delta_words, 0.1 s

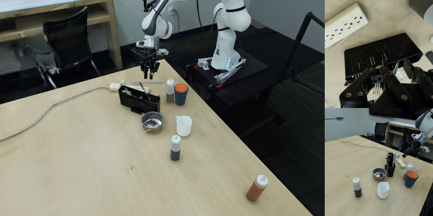R -83 806 1076, -10 79 -60, 79 -31 -53, 38. Camera 964, 0 70 71, 100 0 0

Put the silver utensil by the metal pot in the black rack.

R right 9 down 22 away 21 tipaway 5 cw 6 tipright 5 close 1
